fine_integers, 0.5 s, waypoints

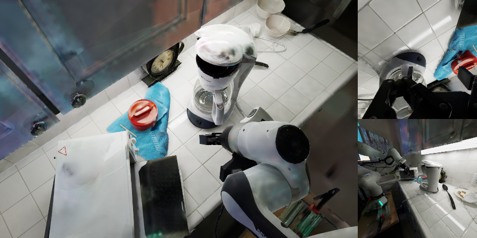R 421 -48 201, 48 -9 -87, 53 82 22, 80. Camera 276 236 907, 34 -31 -89, -68 -73 -1
42097,-4770,20135,8174,25002,981,7977

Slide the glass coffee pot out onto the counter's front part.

46450,-13609,23063,7307,22461,-3101,7989
